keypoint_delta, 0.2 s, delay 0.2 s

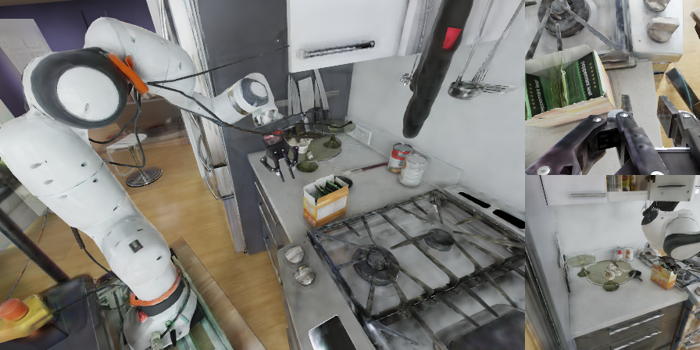R 41 410 581, 25 81 -53, -96 16 -22, 28. Camera 589, -6 56 83, 99 10 0

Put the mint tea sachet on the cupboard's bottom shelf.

R613513549501483482524467468
